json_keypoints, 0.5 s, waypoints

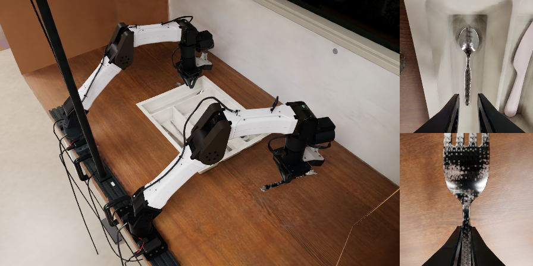R 420 -409 109, -3 -1 -100, -23 -97 2, 9. L 475 181 81, 2 -1 -100, -1 -100 1, 20. Camera -195 -834 987, 41 59 -70, 81 -59 -1
{"right": {"points": [422.9, -407.5, 228.9, 423.1, -395.1, 108.7, 416.5, -423.6, 109.3]}, "left": {"points": [473.5, 182.2, 201.3, 475.3, 161.6, 81.4, 475.6, 201.3, 81.2]}}

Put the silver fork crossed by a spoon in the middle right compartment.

{"right": {"points": [418.2, -328.0, 256.9, 416.2, -316.6, 136.9, 421.9, -340.5, 137.0]}, "left": {"points": [472.6, 212.0, 249.3, 488.7, 190.8, 130.6, 490.2, 229.8, 130.3]}}
